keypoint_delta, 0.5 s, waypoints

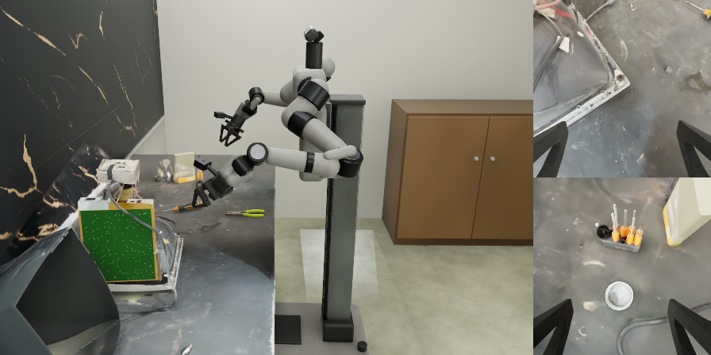R -189 638 2214, -54 81 -22, -38 0 93, 75. L -204 639 1535, -62 70 36, 50 -1 87, 89. Base. Camera 842, 0 34 94, 100 0 0

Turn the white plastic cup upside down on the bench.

R500500500498500504502500496 L500500500 B513500498
